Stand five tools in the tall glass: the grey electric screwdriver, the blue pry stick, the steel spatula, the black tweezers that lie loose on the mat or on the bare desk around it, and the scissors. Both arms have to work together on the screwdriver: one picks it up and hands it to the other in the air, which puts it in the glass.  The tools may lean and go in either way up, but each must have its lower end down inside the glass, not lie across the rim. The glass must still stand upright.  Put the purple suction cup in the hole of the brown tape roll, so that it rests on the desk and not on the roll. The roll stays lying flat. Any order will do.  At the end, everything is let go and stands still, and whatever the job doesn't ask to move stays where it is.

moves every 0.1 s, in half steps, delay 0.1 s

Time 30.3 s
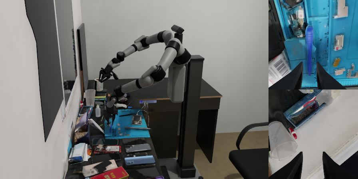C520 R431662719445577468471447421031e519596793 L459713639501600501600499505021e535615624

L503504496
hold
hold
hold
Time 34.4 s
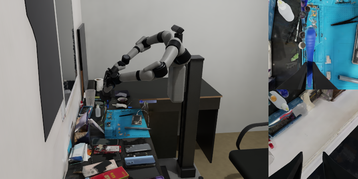C520 R441658704441560447496432427031e521598795 L451680665496586550599496514008e537609620

R519496478493492507500 L467448615532498500500
R519494476493492507500 L468454593526498501500
R519496476493492505500 L471462571520498503500
R516496482496494503500 L482480532510498501500
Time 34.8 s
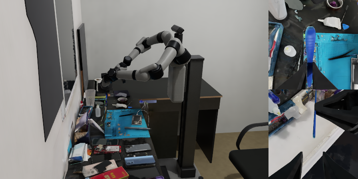C520 R445658700440555441504429430031e522599796 L446672686497574567599493513008e532613625

R507498493 L491490509
R503498496 L494492499
R503498496 L494490497
R503498496 L494490499
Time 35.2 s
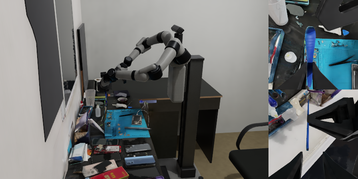C520 R446657699441553440506428431031e522599796 L445671689496572569599492513008e531614626

R503498496 L494490499
L494492499
L496494499
L498494500
L498496500
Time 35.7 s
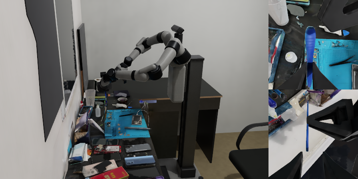C520 R446657699441553440506428431031e522600796 L445671689496572569599492514008e531614627

hold
hold
hold
R493512495
R483524488500502500500
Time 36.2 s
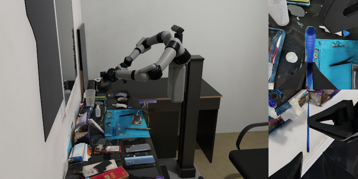C520 R446657698441553439506428431031e521600795 L444670689496572569599492514008e531614627

R478530483500504502500
R478530483
R485516488502502500469
R490506497500502500469
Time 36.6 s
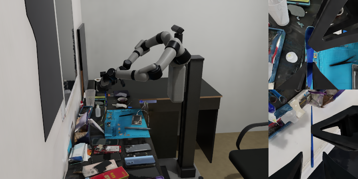C520 R444664695440553440505428431017e519605792 L444670689496572569599492514008e531614627

R492496501500502502483
R492496503
R491496505
R492496503
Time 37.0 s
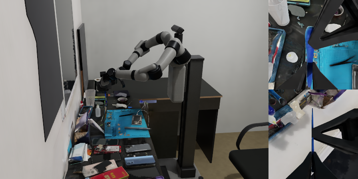C520 R444664695440553440506428431003e518605792 L444670689495572569599493514008e531614627

R492496503
R494496503
R494496503
R494496503
R496498503
hold
L502500500498500500527
L502500500498500500527
R504502499 L502502498500500500516
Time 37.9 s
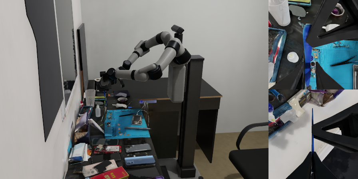C520 R442663695438552441505428431003e518605792 L444670689495572569599493515032e531614626

R509504495
R509504495 L501472474
R506502497 L502444452
R490498529508500497498 L533458430491524511500
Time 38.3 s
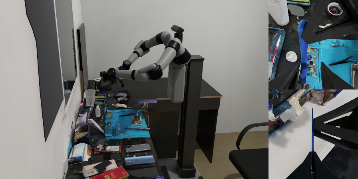C520 R442663695438552441505428431003e518604792 L445667685496572569599491514034e533612624

R476496561517504496498 L564488426481548522500
R447486594527510495498 L598530430477560523500
R429480608533514494498 L614556428477562521500
R419468598537516495498 L618564429477562521500
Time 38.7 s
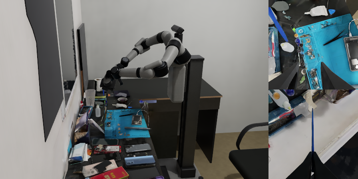C520 R437663707439562450501438421003e519600793 L458666674506580560598508480034e540606617

R416466586539514493498 L614566432475562521500
R410470573543514492498 L611566438477562521500
R407472562546514490498 L611568440477564521500
R411486551546514490498 L609574442479562521500
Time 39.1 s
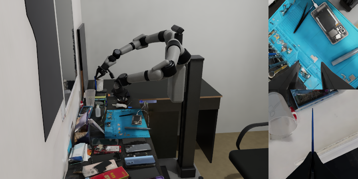C520 R419658728439577480488466407003e516593788 L480679661516590540576515436034e551604611

R415500545547514492498 L606578445479564521500
R439518532537510493498 L602584449479564521500
R459526519527506493498 L599590452479564521500
R481520504513502496498 L588592461479562521500
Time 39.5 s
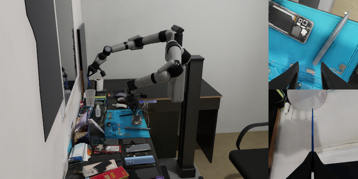C520 R402659740443581512477498403003e507594772 L502697648510599514530511405034e560605607

R497510496 L581594468482560518500
R503504492 L557582481486548512500
R501502496 L542572489489536509500
R501502496 L522538501495518505500
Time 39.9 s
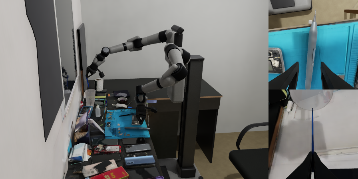C520 R401660740444582514476500403003e506595768 L512714641500600499494499400034e564608606

L511512508
R503502496 L501498508
L497498506
L499498504
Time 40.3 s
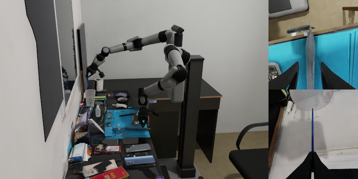C520 R401660740444582513476500403003e506595768 L515716642501600498492498400034e565610606

L499498504
L499498504
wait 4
R518530500499500490498
R536562503496500481498
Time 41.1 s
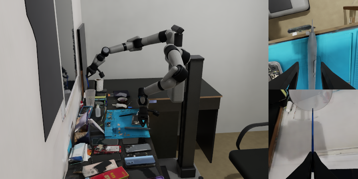C520 R402661739445582513477500403003e506596768 L514716643500600499492499400034e565610606

R534592504496500485498
R520600505499500494498
R505596505
R498586500
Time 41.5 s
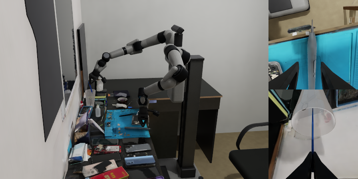C520 R407677740451586512477500403003e505601768 L514716643500600499492499400034e565610606

R493562493
R491544491
R491536495
R490536497
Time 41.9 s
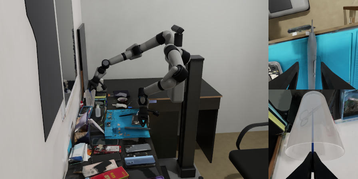C520 R405689740451586512477500403003e503609762 L514716643500600499492499400034e565610606

R499526496500500498514
R505516493498500498510
R504506499500500498507
hold
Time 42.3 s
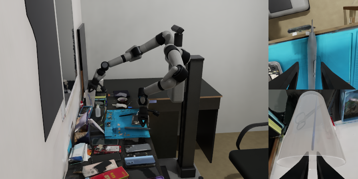C520 R404692739451586512477500403012e503611758 L514716643500600499492499400034e565610606

hold
hold
hold
hold
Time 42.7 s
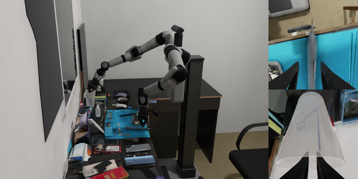C520 R404693739451587512477500403012e503610758 L514716643500600499492499400034e565610606

R500458500
R498418500
R516388484501486492500
R540384475502474482500
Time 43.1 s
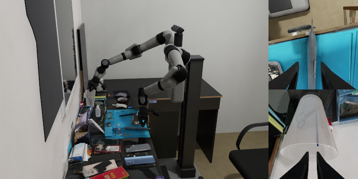C520 R407685738454588511479501402012e503606761 L514716643500600499492499400034e565610606

R579434448501470476513
R599474434503474480513
R616512429503476480508
R614520432502478482500
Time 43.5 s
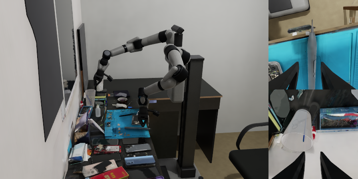C520 R424674725467594504499504400024e506596768 L514716643500600499492499400034e565610606

R605526437502482484500
R604534433500482484500
R604550431500482484500
R602558431500482484500
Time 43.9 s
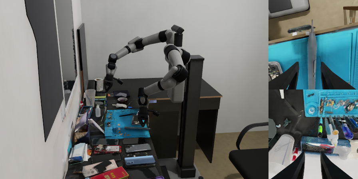C520 R448682710479598501515504401024e507598770 L514716643500600499492499400034e565610606

R600578428500480482500
R596586426501478480500
R579602438501478480500
R559612453503478480500
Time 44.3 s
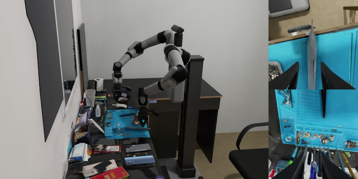C520 R465696697491600499528502404024e506605765 L514716643500600499492499400034e565610606

R536602472500484486500
R519584480497490492500
R506542485497496496500
R501510490
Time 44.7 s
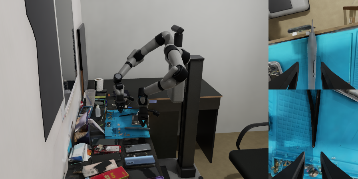C520 R471715694500600501537501407024e505617755 L514716643500600499492499400034e565610606

R499496492
R497496494
R499496492
R499496494
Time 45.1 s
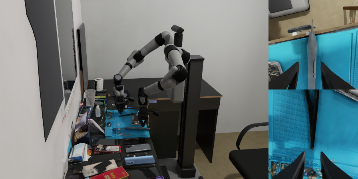C520 R471716693500600501538500407024e505619754 L514716643500600499492499400034e565610606

R498496498
R498498498
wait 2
R505518505500504500500
R509536509500506500500
R509540511
R507534509
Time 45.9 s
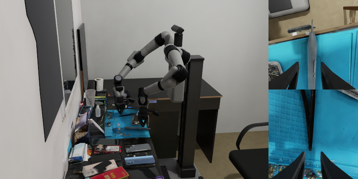C520 R471719693500600499536499407024e506620754 L514716643500600499492499400034e565610606

R501524504
R502518498
R504512499
R502508502
